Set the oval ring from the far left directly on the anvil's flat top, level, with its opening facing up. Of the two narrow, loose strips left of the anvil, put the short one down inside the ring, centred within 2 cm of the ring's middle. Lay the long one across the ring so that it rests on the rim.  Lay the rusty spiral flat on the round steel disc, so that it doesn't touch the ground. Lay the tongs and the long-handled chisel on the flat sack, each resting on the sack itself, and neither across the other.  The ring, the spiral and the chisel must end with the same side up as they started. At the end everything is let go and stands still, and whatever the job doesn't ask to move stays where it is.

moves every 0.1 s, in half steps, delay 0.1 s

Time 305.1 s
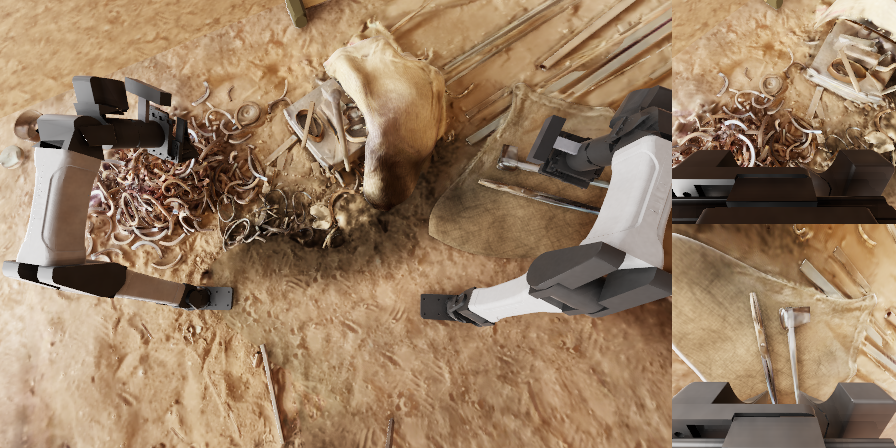C579 R624666305507598520541479589046 L389651325521588543590500456050

R500480506508502492500
R500484504507502494500
R501492503
hold
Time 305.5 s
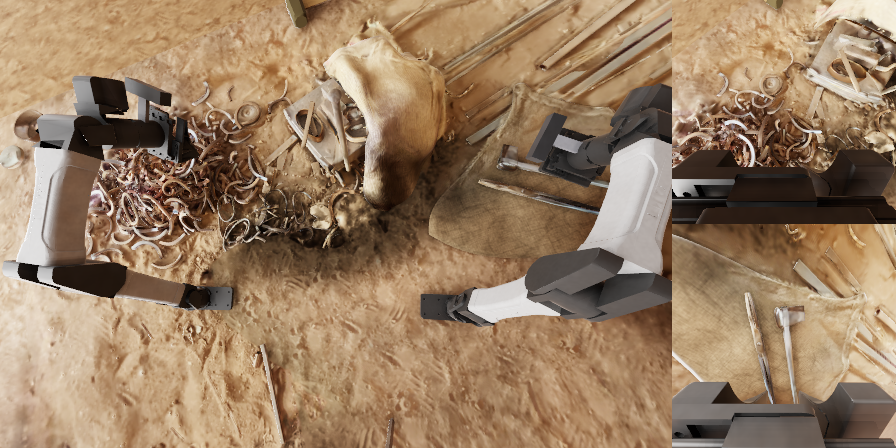C579 R624663306510597523541475588046 L389651325521588543590500456050

R500504500
R498506499
R498506499
R498504499
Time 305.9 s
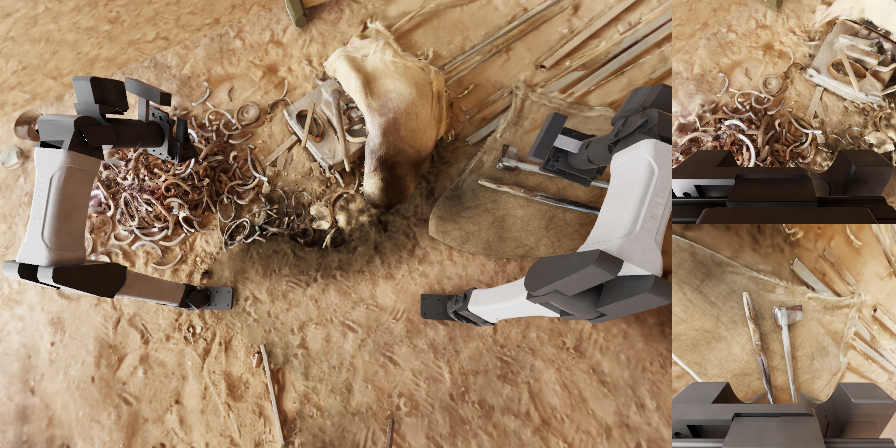C579 R624663306511596524541473587046 L389651325521588543590500456050

hold
hold
hold
hold
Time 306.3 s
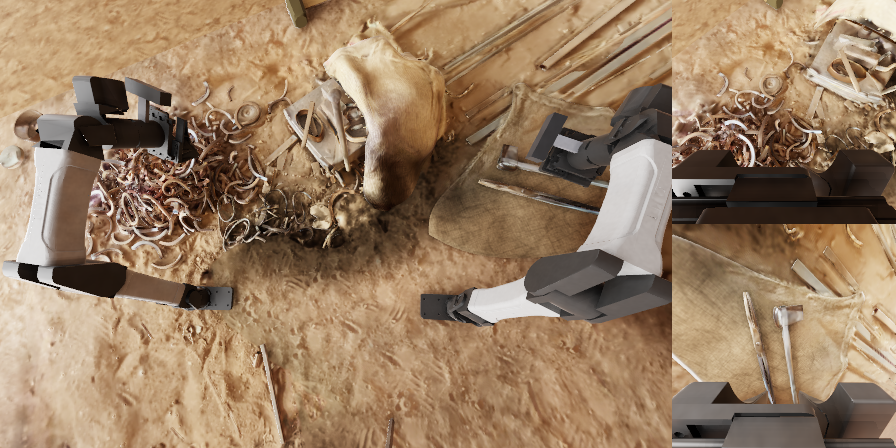C579 R624663306511596524541474587046 L389651325521588543590500456050

hold
hold
hold
hold
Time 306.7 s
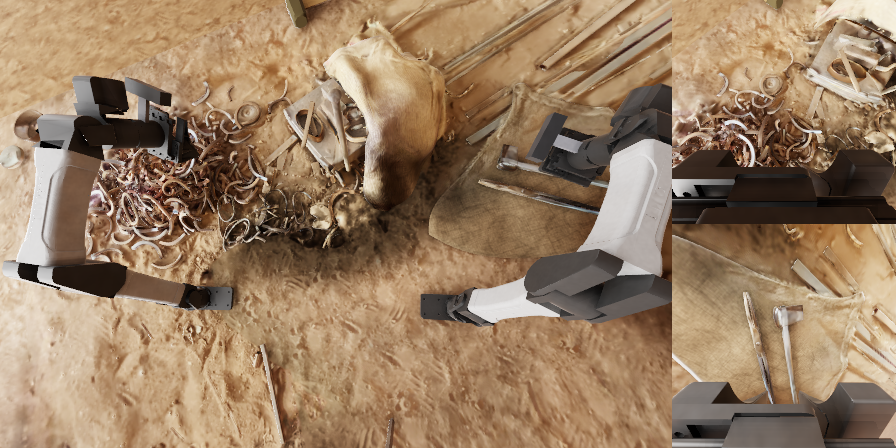C579 R624663306511596524541474587046 L389651325521588543590500456050

hold
hold
hold
hold
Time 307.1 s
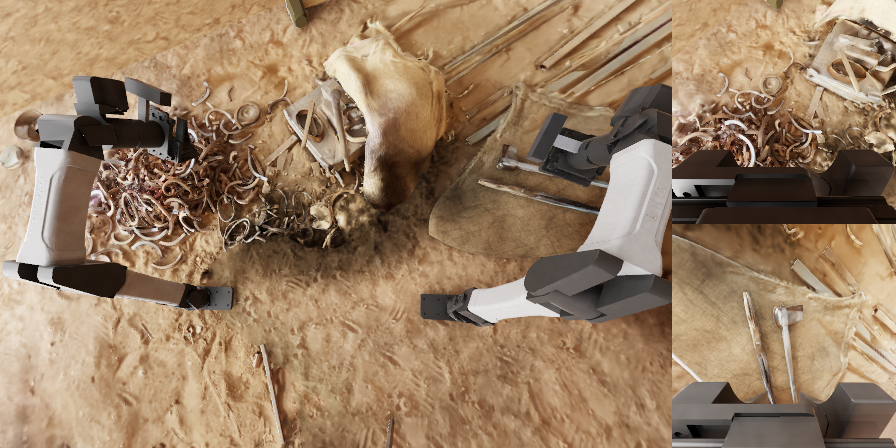C579 R624663306511596524541474587046 L389651325521588543590500456050

done
